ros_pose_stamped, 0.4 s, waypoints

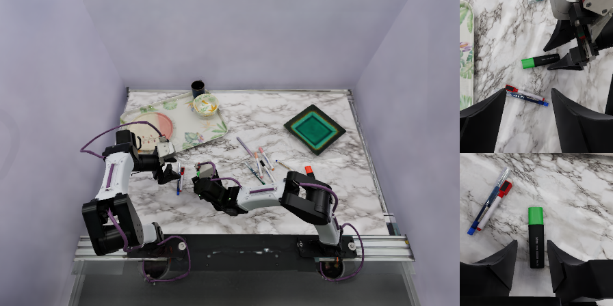R 235 143 46, 75 42 -50, 49 -87 0, 45. L 251 239 143, 28 -82 -50, -94 -33 1, 65. Camera -160 54 966, 50 -1 -87, 0 -100 1
right_pose: {position: {x: 0.2349, y: 0.1425, z: 0.0458}, orientation: {x: -0.838, y: -0.221, z: -0.483, w: 0.125}}
right_gripper: {position: 0.0446}
left_pose: {position: {x: 0.2514, y: 0.2390, z: 0.1430}, orientation: {x: 0.708, y: -0.498, z: 0.406, w: 0.295}}
left_gripper: {position: 0.0647}

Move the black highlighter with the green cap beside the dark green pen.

right_pose: {position: {x: 0.2336, y: 0.1347, z: 0.0196}, orientation: {x: -0.840, y: -0.236, z: -0.474, w: 0.122}}
right_gripper: {position: 0.0440}
left_pose: {position: {x: 0.2515, y: 0.2391, z: 0.1432}, orientation: {x: 0.708, y: -0.498, z: 0.406, w: 0.295}}
left_gripper: {position: 0.0643}
